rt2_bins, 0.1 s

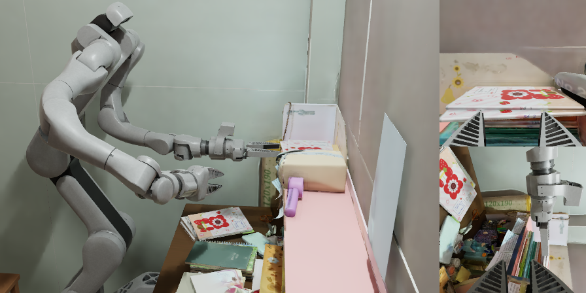R 390 -259 357, 43 86 -29, 13 26 96, 29. L 569 -2 369, 100 0 0, 0 -100 0, 70. Camera 543 -1768 1023, -9 93 -34, 100 10 0

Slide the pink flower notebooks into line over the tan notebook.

0 128 128 128 128 128 128 192 135 129 128 129 128 128 101
